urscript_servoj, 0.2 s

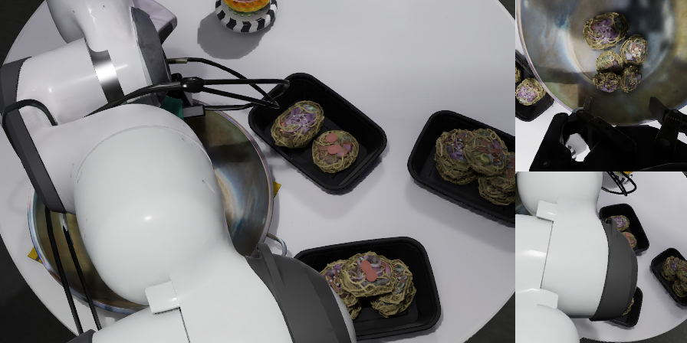R joints -10 47 -4 -77 -3 124 15, 721 -189 129, -1 -10 -100, 42 90 -9, 88. Camera 141 -13 1105, 40 -25 -88, -53 -85 0
servoj([-0.1763, 0.8165, -0.0735, -1.3410, -0.0455, 2.1729, 0.2541])
rq_move(1)

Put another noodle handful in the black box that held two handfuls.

servoj([-0.1681, 0.8264, -0.0574, -1.3479, -0.0962, 2.1949, 0.1456])
